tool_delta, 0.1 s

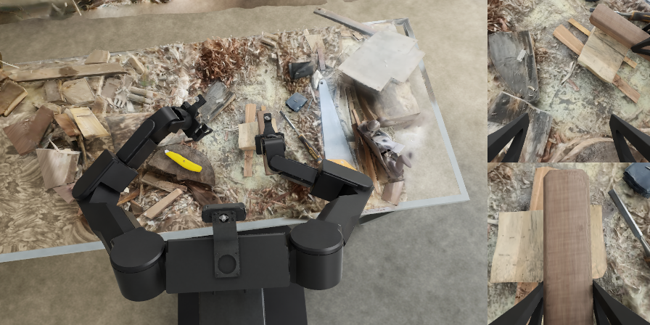R 71 1207 451, -6 89 45, 99 0 12, 47. L -159 1126 492, 54 80 28, 59 -12 -80, 85. Camera 1292, -1 96 29, 100 1 0

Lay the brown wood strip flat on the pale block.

R528481505501503498456 L500500500500500500499
